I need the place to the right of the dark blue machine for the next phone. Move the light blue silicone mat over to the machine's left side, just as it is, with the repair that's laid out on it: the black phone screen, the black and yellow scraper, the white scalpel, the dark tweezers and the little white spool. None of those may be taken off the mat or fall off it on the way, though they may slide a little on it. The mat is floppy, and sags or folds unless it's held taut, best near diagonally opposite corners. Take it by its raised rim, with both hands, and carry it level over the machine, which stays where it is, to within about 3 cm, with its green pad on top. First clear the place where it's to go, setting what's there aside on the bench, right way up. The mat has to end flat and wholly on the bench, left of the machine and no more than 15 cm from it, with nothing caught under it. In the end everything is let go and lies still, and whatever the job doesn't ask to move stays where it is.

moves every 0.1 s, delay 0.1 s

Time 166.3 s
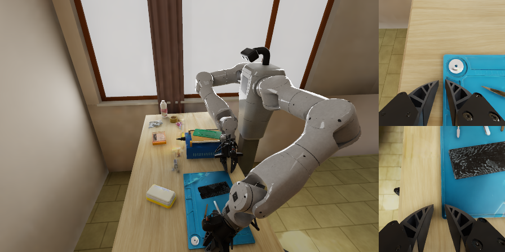C530 R551667413505591458400501490022e520571503 L511665323455589495491501600022e599558352

R495500498 L501502503
R497500498 L501502503
R497500499 L500501503
R497489499 L500489502
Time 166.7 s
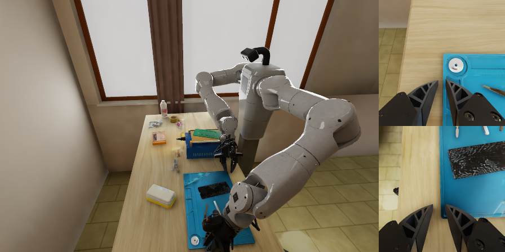C530 R551667413505591458400501491023e520570503 L512666323455589496491500600023e600558352

R497478499 L500478501
R500458498 L498459498
R501446498 L498447499
R501452496 L497452498
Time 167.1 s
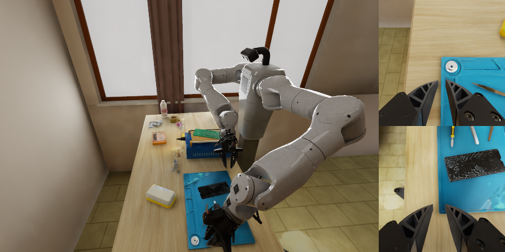C530 R550656413504591459400501492023e519565505 L512655324457590497491499600023e604556353

R501465497 L498464498
R501482499 L500482498
R501493499 L499493498
R502499500
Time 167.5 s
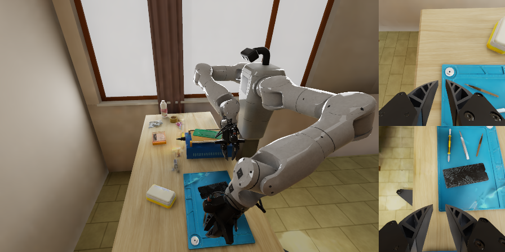C530 R550644412504591458400500492023e518559507 L512644324455589496491499600023e609554354

R502499500
hold
hold
hold
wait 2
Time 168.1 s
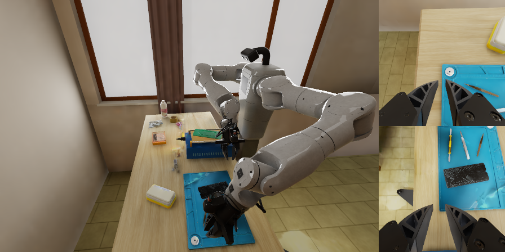C530 R550644412504591458400500491023e518559507 L512643324455589496491499600023e609554354

hold
hold
hold
hold
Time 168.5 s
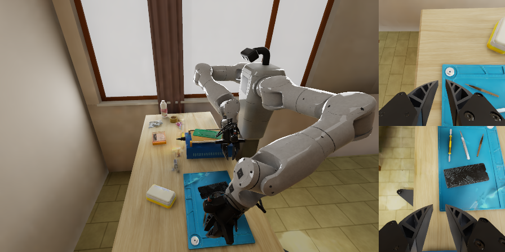C530 R550644412504591458400500491023e518559507 L512643324455589496491500600023e609554354

hold
hold
hold
hold
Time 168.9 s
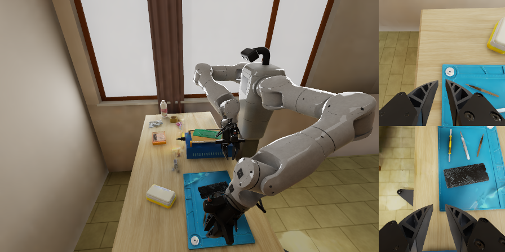C530 R550644412504591458400500491023e518559507 L512643324455589496491500600023e609554354

hold
hold
hold
hold
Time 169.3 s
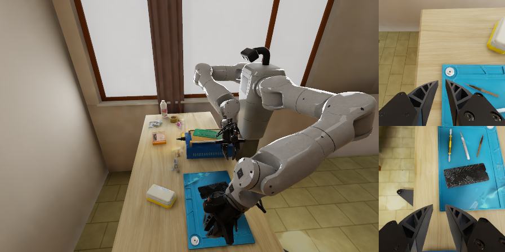C530 R550644412504591458400500491023e518559507 L512643324455589496491500600023e609554354

done
